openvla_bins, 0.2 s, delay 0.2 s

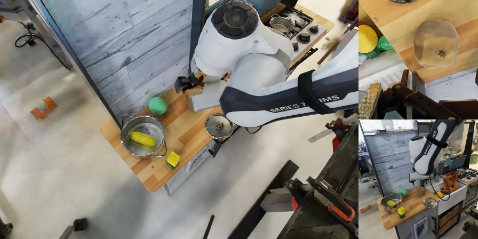R 57 -104 637, -10 15 98, -96 25 -13, 90. Camera 616, 0 -45 -90

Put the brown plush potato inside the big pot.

128 128 128 128 127 128 254
